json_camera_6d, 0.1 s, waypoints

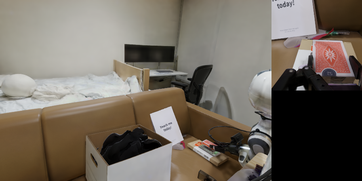R 557 395 975, -60 10 79, 80 -2 61, 66. Camera 736, 3 -96 -27
{"arm": {"position": [0.557, 0.395, 0.975], "rotation": [-0.080, -0.995, 0.067, 0.796, -0.024, 0.605], "gripper": 0.066}}

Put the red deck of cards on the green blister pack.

{"arm": {"position": [0.560, 0.408, 0.984], "rotation": [-0.073, -0.994, 0.085, 0.793, -0.006, 0.609], "gripper": 0.027}}
